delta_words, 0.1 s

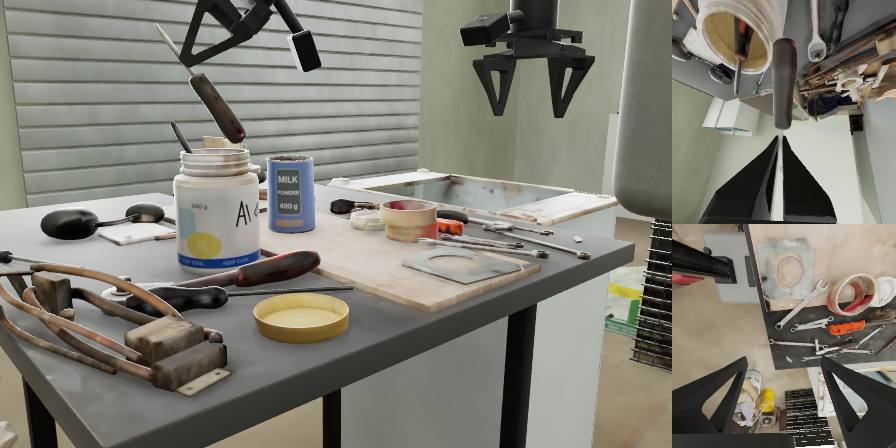R 244 18 758, 0 100 -1, -57 1 82, 89. L -158 -39 658, -68 73 -10, 23 8 -97, 5. Camera 221, 0 22 98, 100 0 0

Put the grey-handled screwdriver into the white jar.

R down 1 near 2 close 1 L right 8 up 10 away 27 tipnear 4 tipleft 9 close 5
